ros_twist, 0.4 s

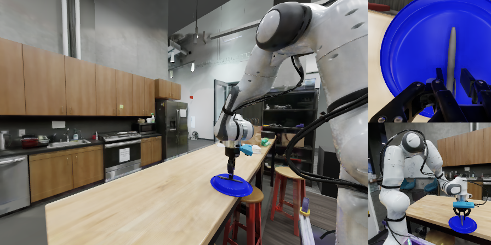R 360 -319 53, -1 -1 -100, -18 98 0, 31. Camera 151 391 393, 61 -79 -6, -79 -62 2

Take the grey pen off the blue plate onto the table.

twist: {linear: {x: 0.000, y: 0.000, z: 0.045}, angular: {x: 0.00, y: 0.00, z: 0.00}}
gripper: {position: 0.031}
